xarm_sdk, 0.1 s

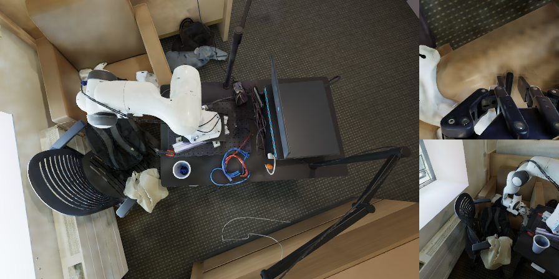R 397 -274 -283, 1 -16 -99, 99 -13 3, 28. Camera -67 287 1017, -2 -21 -98, -100 5 1
arm.set_servo_cartesian([397.5, -274.1, -283.3, 178.4, 8.9, 82.1])
arm.set_gripper_position(270)

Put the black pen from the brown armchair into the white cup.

arm.set_gripper_position(0)
